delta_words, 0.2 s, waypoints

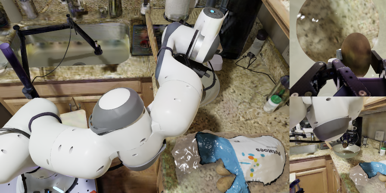R 197 737 678, -7 99 12, -82 -13 56, 50. Camera 863, 0 80 60, 100 0 0

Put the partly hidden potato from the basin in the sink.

R left 40 up 26 away 31 tipaway 5 cw 7 tipleft 5 close 39
